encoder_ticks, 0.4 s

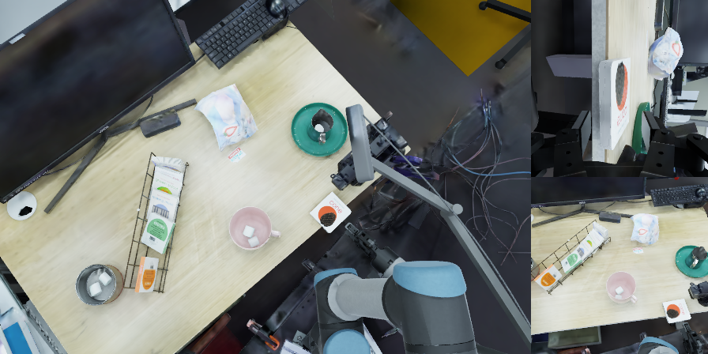R joints -313 -77 153 -100 -42 109, 175 -279 31, 96 -6 -28, 27 -2 96, 44. Camera 284 3 1372, 14 -17 -98, -74 -67 1
-1512,1176,3784,905,1573,3287,44

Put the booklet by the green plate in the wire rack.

-1425,1266,3805,779,1667,3324,44
